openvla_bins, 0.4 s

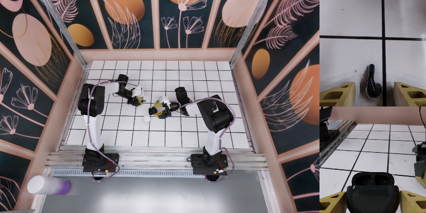R -27 25 956, -96 23 14, -13 -85 51, 50. L -126 -39 1101, 73 35 58, -1 86 -51, 34. Camera 947, -2 -49 -87

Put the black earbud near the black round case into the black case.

128 128 128 128 128 128 101 128 127 127 129 128 128 31
